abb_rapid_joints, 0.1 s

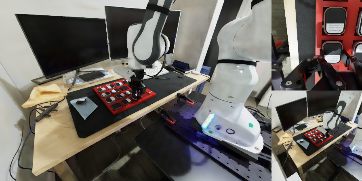R joints 38 6 -18 -160 5 166 111, 353 121 32, 0 0 -100, 99 -12 0, 41. Camera -3 475 368, 61 -60 -52, -70 -72 1
MoveAbsJ [37.9,5.5,-18.0,-160.4,4.8,165.6,111.0], vmax, fine, tool0;
g_MoveTo 40.6;

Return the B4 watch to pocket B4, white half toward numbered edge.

MoveAbsJ [37.7,6.3,-17.6,-160.1,5.5,166.0,110.4], vmax, fine, tool0;
g_MoveTo 27.8;
